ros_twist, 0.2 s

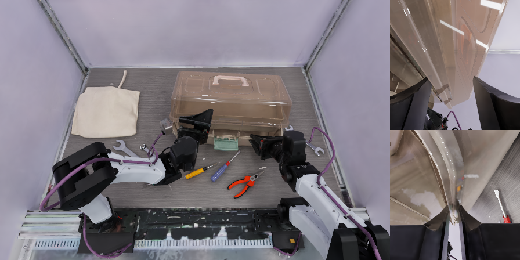R 278 -221 107, 79 24 -56, -59 5 -81, 14. L 307 -42 211, 98 -20 -5, 4 -7 100, 67. Camera -112 -5 864, 49 1 -87, -1 -100 -1

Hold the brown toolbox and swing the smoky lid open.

right_twist: {linear: {x: 0.000, y: 0.000, z: 0.000}, angular: {x: -0.05, y: -0.02, z: 0.02}}
right_gripper: {position: 0.000}
left_twist: {linear: {x: 0.069, y: -0.008, z: 0.100}, angular: {x: -0.05, y: -0.02, z: -0.01}}
left_gripper: {position: 0.051}
